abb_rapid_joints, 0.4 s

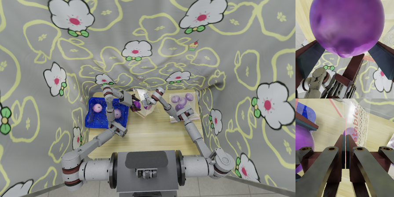R joints 159 -106 -119 -92 26 136 32, 438 -8 288, 33 11 -94, 33 -94 1, 1. L joints -124 -115 115 -119 -38 138 -164, 406 44 295, -7 -54 -84, 99 9 -14, 67. Camera 63 -7 1347, 35 -1 -94, -3 -100 0
T_ROB_R: MoveAbsJ [159.1,-105.8,-119.1,-91.9,26.1,135.8,32.3], vmax, fine, tool0;
T_ROB_R: g_MoveTo 0.9;
T_ROB_L: MoveAbsJ [-124.1,-115.1,114.5,-119.1,-37.8,137.5,-164.4], vmax, fine, tool0;
T_ROB_L: g_MoveTo 67.3;

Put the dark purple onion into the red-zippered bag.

T_ROB_R: g_MoveTo 0.0;
T_ROB_L: MoveAbsJ [-115.6,-112.0,121.6,-113.7,-30.5,125.0,-157.1], vmax, fine, tool0;
T_ROB_L: g_MoveTo 46.7;
